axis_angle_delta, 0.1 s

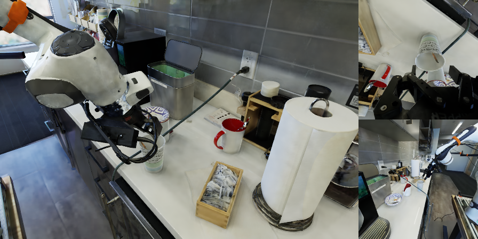R 490 -112 166, 44 17 -88, -51 85 -9, 74. Camera 249 -579 555, 52 66 -54, 79 -62 1

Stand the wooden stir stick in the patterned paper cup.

position: -1.2 0.1 5.6; rotation: 0.78 -0.33 -0.54 1.0; gripper: 8.8
